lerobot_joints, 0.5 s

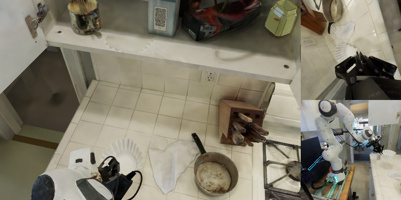R joints -1 -15 30 -149 -42 152 1, 467 196 152, 52 -20 -83, -74 37 -56, 8. Camera 152 -1 985, 61 16 -78, 24 -97 0
{"j1.pos": -1.5, "j2.pos": -15.4, "j3.pos": 30.4, "j4.pos": -148.6, "j5.pos": -42.3, "j6.pos": 152.0, "j7.pos": 1.2, "grip.pos": 9}

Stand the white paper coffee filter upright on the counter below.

{"j1.pos": -9.4, "j2.pos": -4.8, "j3.pos": 36.0, "j4.pos": -148.1, "j5.pos": -65.9, "j6.pos": 155.1, "j7.pos": 21.5, "grip.pos": 9}
